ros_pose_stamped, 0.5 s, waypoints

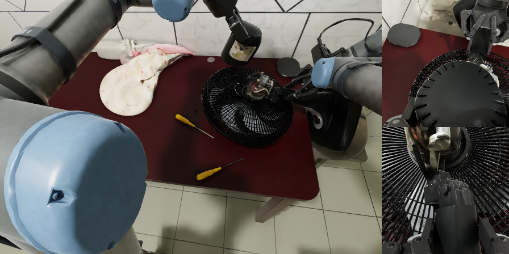R 621 -230 154, 2 64 -76, 100 -3 0, 49. L 646 -44 363, 18 -54 -82, -96 -26 -4, 82. Camera 66 3 742, 52 15 -84, 15 -99 -8
right_pose: {position: {x: 0.6214, y: -0.2301, z: 0.1539}, orientation: {x: -0.674, y: -0.654, z: -0.245, w: 0.240}}
right_gripper: {position: 0.0494}
left_pose: {position: {x: 0.6463, y: -0.0438, z: 0.3633}, orientation: {x: 0.755, y: -0.583, z: 0.248, w: 0.168}}
left_gripper: {position: 0.0820}

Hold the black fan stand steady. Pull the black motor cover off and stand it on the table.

right_pose: {position: {x: 0.6212, y: -0.2300, z: 0.1539}, orientation: {x: -0.674, y: -0.654, z: -0.245, w: 0.240}}
right_gripper: {position: 0.0086}
left_pose: {position: {x: 0.6995, y: 0.0999, z: 0.3103}, orientation: {x: 0.764, y: -0.550, z: 0.281, w: 0.187}}
left_gripper: {position: 0.0414}
